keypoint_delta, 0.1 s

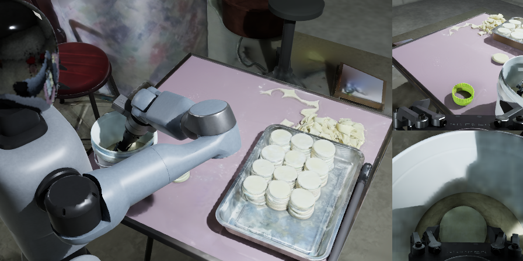R -248 1189 1186, -39 90 19, 44 0 90, 71. L -404 994 1341, 79 57 22, 26 0 -97, 103. Camera 1243, 0 67 74, 100 0 0

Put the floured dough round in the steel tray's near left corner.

R501451501502500505499500497
